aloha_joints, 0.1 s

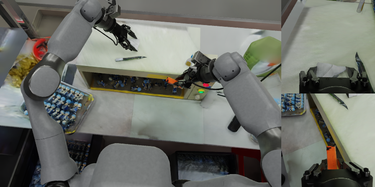R joints 104 57 -140 98 95 -19 -56, 472 -176 290, 19 46 -87, 93 -38 0, 23. L joints 122 74 -79 -43 -83 17 75, 665 20 285, 7 -61 -79, -99 -11 0, 72. Camera 51 -46 1124, 39 2 -92, 9 -100 1
[2.138, 1.293, -1.370, -0.744, -1.449, 0.299, 1.305, 0.82, 1.810, 0.992, -2.441, 1.716, 1.652, -0.336, -0.970, 0.26]

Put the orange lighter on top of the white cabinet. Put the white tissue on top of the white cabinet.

[2.140, 1.294, -1.370, -0.736, -1.447, 0.298, 1.311, 1.00, 1.807, 0.997, -2.435, 1.709, 1.656, -0.340, -0.975, 0.00]
